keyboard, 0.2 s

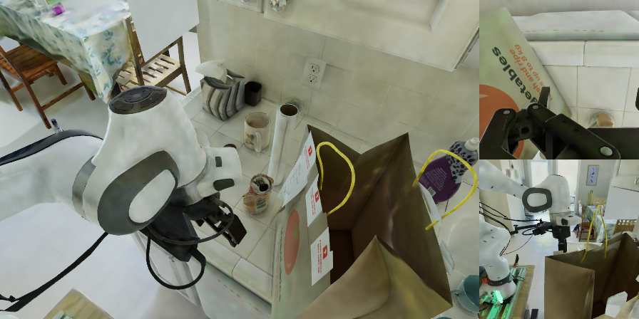R -38 562 283, 24 97 -1, -78 20 59, 86. Camera 756, 0 76 64, 100 -1 0

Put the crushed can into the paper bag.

> d18 r3 w34 i3 e13 x7
